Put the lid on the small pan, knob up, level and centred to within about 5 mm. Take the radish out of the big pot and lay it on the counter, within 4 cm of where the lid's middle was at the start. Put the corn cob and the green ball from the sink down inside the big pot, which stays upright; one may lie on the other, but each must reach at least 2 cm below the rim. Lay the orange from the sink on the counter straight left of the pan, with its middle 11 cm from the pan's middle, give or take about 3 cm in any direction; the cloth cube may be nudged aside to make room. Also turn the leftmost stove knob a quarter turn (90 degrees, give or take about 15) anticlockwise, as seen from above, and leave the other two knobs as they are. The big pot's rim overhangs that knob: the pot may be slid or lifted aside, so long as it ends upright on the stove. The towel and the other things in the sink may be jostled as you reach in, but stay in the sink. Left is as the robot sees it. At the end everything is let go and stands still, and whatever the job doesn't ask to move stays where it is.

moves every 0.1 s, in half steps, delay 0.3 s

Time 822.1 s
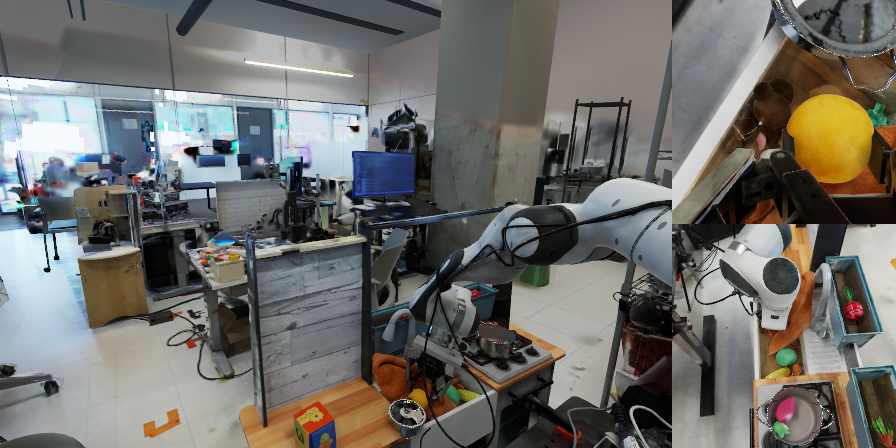C513 R565676462465590474414480547051e608532396

R498370483504498501490
R459378456508500496490
R433390427509504492490
R410428401514508486490
R399460389518510481490
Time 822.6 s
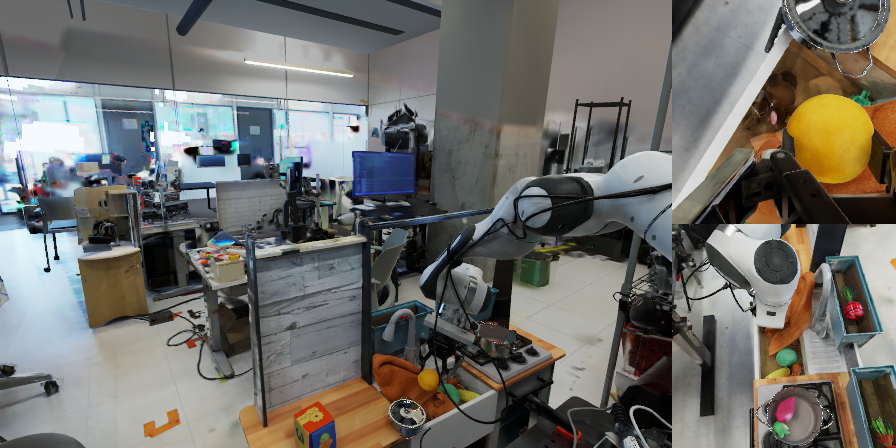C513 R568658464464590476415478547051e609518393

R397484385521512478490
R401494388522514476490
R407498396522514476490
R411500404522514476490
R424522435521512481490
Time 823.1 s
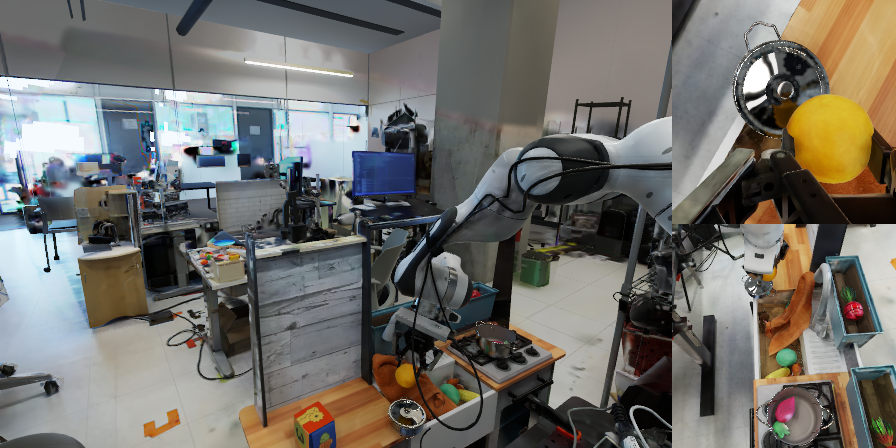C513 R546650447472595485415483551051e597505381

R434546464522510482490
R451566481516506490490
R462584487511504496490
R476582498508500499490
R483572505
